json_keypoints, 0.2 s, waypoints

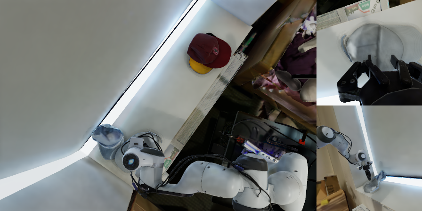R 704 118 105, -1 -1 -100, 55 83 -2, 55. Camera 643 -69 1347, 3 -7 -100, -95 -31 0
{"arm": {"points": [704.9, 119.3, 225.4, 683.1, 86.4, 106.0, 724.7, 148.9, 104.8]}}

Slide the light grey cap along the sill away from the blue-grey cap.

{"arm": {"points": [711.4, 140.4, 221.7, 689.2, 108.6, 102.1, 731.5, 170.4, 101.3]}}
